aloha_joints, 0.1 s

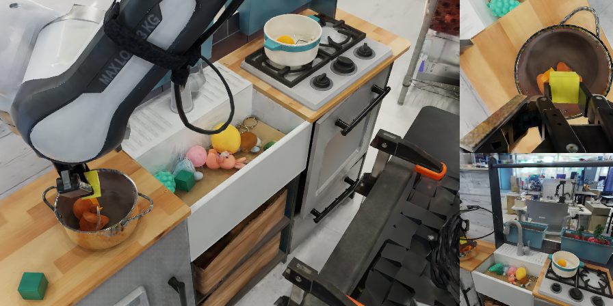R joints 7 62 12 -77 -32 135 -15, 695 174 270, 7 -18 -98, -78 61 -17, 30. Camera 240 422 823, 41 -55 -72, -80 -60 0
[0.118, 1.088, 0.213, -1.341, -0.567, 2.355, -0.257, 0.34]

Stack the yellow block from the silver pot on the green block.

[0.184, 1.115, 0.227, -1.266, -0.501, 2.275, -0.153, 0.00]
